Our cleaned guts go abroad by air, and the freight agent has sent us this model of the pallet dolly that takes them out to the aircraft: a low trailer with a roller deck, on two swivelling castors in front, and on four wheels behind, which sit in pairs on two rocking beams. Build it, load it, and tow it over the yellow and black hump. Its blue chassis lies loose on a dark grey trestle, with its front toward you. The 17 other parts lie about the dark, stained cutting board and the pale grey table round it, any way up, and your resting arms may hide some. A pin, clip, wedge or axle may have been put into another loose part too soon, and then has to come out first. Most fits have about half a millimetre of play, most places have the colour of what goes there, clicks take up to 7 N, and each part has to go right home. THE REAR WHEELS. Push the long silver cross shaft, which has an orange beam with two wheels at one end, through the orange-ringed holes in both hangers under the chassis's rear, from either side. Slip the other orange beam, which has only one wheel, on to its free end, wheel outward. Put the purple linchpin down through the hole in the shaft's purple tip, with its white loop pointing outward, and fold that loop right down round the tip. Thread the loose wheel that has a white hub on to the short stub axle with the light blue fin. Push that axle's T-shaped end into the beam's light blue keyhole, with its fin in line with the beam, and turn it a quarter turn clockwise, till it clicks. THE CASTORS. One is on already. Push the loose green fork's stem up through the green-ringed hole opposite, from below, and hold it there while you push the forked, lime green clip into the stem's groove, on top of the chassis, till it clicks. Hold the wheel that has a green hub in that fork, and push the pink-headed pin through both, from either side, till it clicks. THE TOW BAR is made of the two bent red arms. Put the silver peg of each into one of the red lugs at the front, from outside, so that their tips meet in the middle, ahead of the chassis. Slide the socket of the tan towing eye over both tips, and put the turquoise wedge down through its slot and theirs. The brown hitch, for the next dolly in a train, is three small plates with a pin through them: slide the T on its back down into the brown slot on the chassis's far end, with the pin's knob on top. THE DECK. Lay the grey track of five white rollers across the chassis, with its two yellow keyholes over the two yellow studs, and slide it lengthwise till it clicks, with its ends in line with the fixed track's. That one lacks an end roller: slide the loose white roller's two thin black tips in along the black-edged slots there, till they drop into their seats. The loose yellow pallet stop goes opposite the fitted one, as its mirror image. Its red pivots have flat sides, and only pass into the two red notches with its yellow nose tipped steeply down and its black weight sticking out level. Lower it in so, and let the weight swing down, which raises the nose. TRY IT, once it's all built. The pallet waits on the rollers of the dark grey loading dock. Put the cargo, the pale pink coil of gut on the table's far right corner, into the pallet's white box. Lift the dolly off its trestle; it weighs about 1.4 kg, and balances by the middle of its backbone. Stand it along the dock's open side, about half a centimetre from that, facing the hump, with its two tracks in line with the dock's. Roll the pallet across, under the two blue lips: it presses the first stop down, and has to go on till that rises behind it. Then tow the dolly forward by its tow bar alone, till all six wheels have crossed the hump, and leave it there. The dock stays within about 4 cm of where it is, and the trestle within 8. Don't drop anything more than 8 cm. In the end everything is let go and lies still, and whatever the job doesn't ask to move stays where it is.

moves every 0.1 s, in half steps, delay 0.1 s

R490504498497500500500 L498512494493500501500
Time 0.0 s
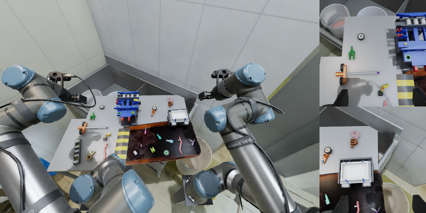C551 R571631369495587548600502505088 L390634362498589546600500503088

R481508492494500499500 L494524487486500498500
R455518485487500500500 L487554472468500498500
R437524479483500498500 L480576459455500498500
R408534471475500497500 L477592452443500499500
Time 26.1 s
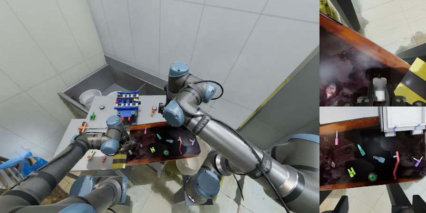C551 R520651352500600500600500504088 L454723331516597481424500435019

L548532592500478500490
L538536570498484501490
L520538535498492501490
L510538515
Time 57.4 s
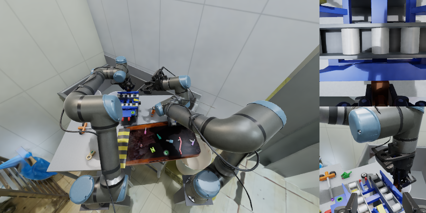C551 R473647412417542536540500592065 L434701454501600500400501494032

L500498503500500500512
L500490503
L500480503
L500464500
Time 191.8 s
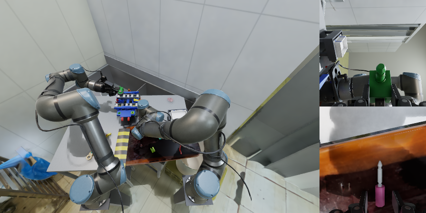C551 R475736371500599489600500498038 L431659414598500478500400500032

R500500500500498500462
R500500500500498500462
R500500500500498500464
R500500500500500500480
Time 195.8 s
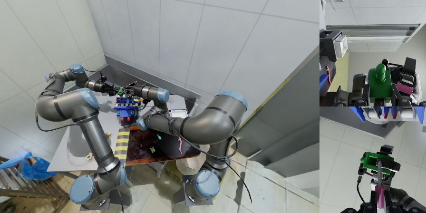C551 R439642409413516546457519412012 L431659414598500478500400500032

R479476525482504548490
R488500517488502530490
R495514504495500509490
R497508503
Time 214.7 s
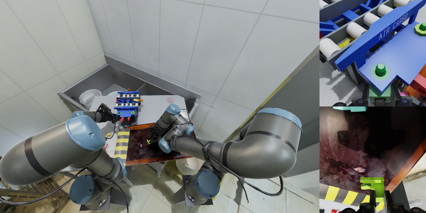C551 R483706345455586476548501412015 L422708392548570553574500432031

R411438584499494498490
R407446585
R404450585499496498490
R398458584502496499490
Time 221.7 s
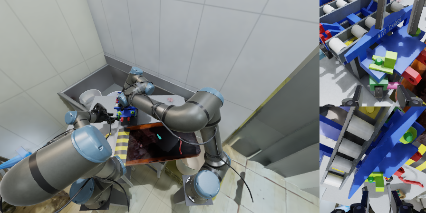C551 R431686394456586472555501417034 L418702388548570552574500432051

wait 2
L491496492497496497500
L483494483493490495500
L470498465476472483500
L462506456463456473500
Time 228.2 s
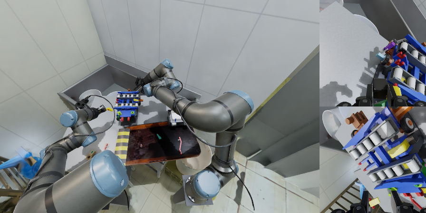C551 R459665419430571496561557445034 L402682392510565576580450532023

R505510506 L521488629542526533490
R500508500 L517516617526516520490
R500506500 L513528600514510512490
R500506500 L509526565504502505490
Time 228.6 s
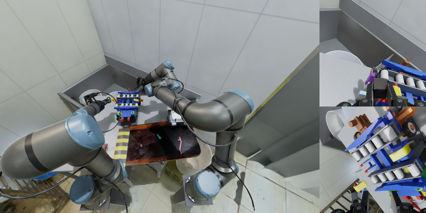C551 R460666420429570497560559447034 L406680414511547588592462508023

R499506498 L505520542
R499504498 L501508517
L499504508
hold
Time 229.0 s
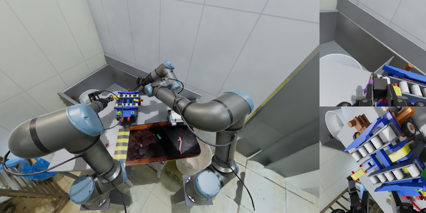C551 R460666420429570496561559446034 L407683421511546588593463508023

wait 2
L503508500503502500490
L506518501504504499490
L506528501
L503532500
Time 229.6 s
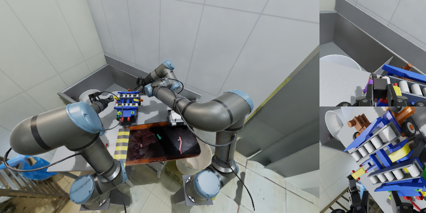C551 R460666420429570496561559446034 L407685421512545589593463506023

L502534499
L502534499
L502526499
L499522498
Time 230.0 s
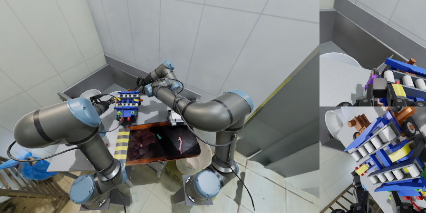C551 R460666420429570496561559446034 L407690422513544589593463505022

L499520498
L497518497
L497514497
L497512497
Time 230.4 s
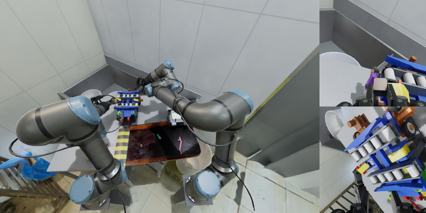C551 R460666420429570496561559446034 L408692422513543589593463504022

L497510497
L497508497
L497508497
L496508498
L496508498
L496508498
L496506498
L497506500
L497506500
L497506500
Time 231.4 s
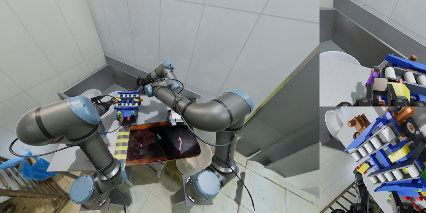C551 R460666420429570496561559446034 L408692421513544589593463505022

L496506498
L496506498
L497504497
L499502498
L496502498
L493502498
L495502497
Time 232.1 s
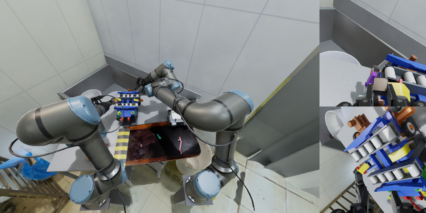C551 R460666420429570496561559446034 L408692421513544589593463505022

L496502495
L500502497
L502502499
L500502503
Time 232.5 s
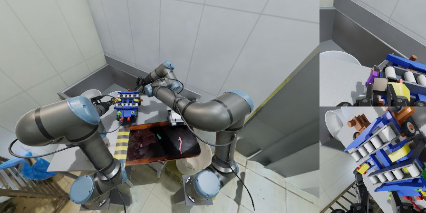C551 R460666420429570496561559446034 L408692421513544589593463505022

L498502504
L495502504
L496504501
L493504498
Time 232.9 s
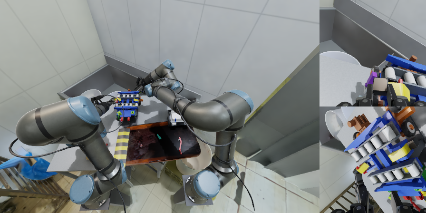C551 R460666420429570496561559446034 L408692422513544589593463505022

L492504496
L495504494
L498504494
L499504498
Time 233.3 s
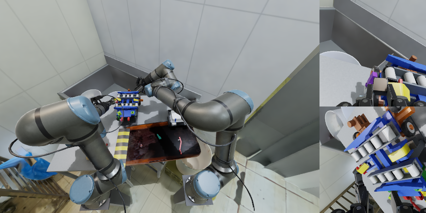C551 R460666420429570496561559446034 L407692421513544589593463505022

L498504501
L498506501
L497508500
L497508500
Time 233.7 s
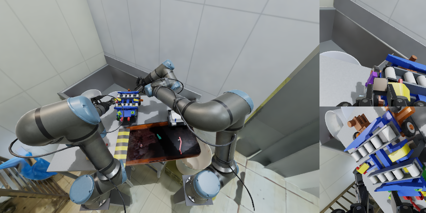C551 R460666420429570496561559446034 L408692421513544589593463505022

L497508500
L499508498
L499508498
L499506498
L496506498
L496506498
L496506498
L496506498
L496506498
L496506498
L496506498
L496506498
L496504498
L496500498
L496494498
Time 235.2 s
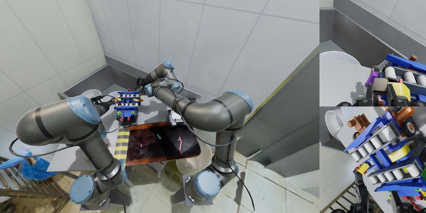C551 R460666420429570496561559446034 L408692421513544589593463505022

L496488498
L497486500
L500488500
L500494500
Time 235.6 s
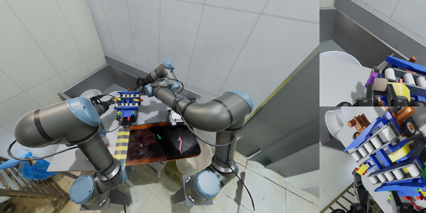C551 R460666420429570496561559446034 L407691421513545589593463505022

hold
hold
hold
L500498500497500503490
L500500500492500506490
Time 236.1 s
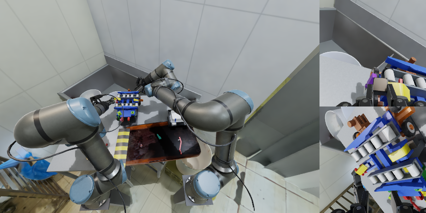C551 R460666420429570496561559446034 L407690421513545589593463505022

L500500500488498510490
L499502498484498513490
L499500498482498512490
L499500498480498513490
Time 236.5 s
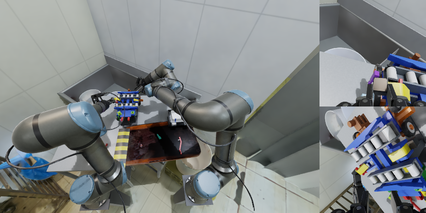C551 R460666420429570496561559446034 L407690421508554584595470509022

L499502498480496513490
L497506497481496515490
L496508495480496513490
L497508497480498513490
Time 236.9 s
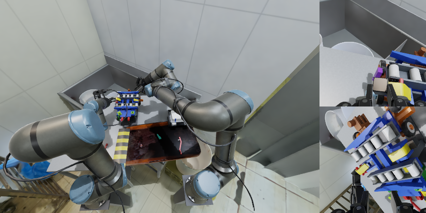C551 R460666420429570496561559446034 L407690421502563577597480514023

L497510497483498511490
L497512497488498507490
L496514495493498503490
L497516497
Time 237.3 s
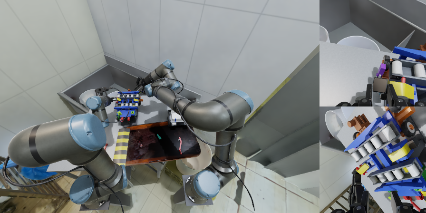C551 R460666420429570496561559446034 L407690421498569573598486516023

L496516498
L497518497
L497514497
L497512497
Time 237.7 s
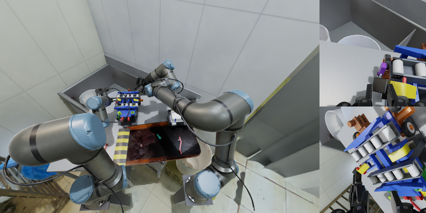C551 R460666420429570496561559446034 L407692421497569572598487516024

L497510497
L497510497
L497508497
L497508497
L497508497
L497508497
L497508497
L497508497
L497508497
L497508497
L497508497
L497504497
L497502497
L496502498
L496502501
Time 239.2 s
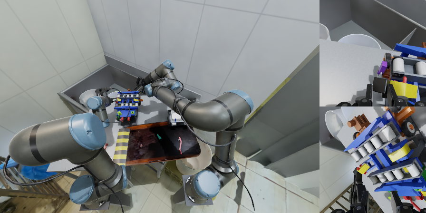C551 R460666420429570496561559446034 L407692421497570572598487516023

L496502498
L495502497
L498502494
L502502496
L505504496
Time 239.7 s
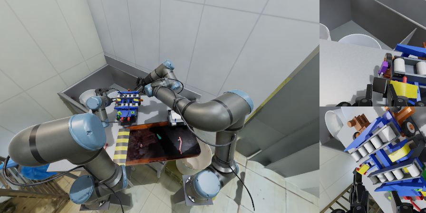C551 R460666420429570496561559446034 L407692420497570572598487517023

L506504501
L503502503
L502502506
L499502506
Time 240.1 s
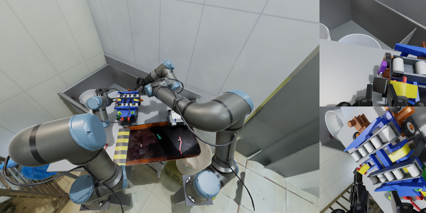C551 R460666420429570496561559446034 L407692421497570572598487517023

L495504504
L494504502
L493504501
L493502498
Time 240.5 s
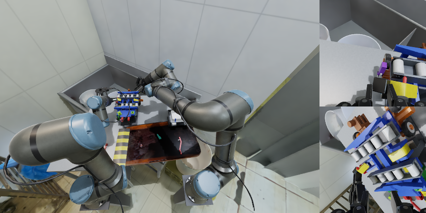C551 R460666420429570496561559446034 L407692421497570572598487516023

L492502493
L494504492
L498506491
L502504496
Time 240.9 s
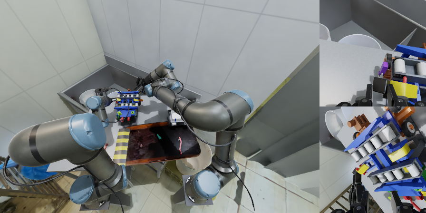C551 R460666420429570496561559446034 L406692421497569572598487516023

L503504497
L503504500
L500504503
L500506503
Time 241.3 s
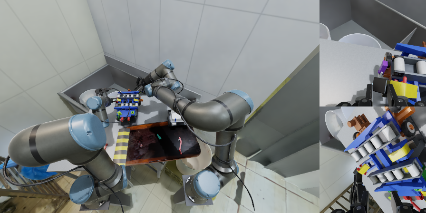C551 R460666420429570496561559446034 L407692420497570572598487517023

L498508501
L500508500
L499508498
L499508498
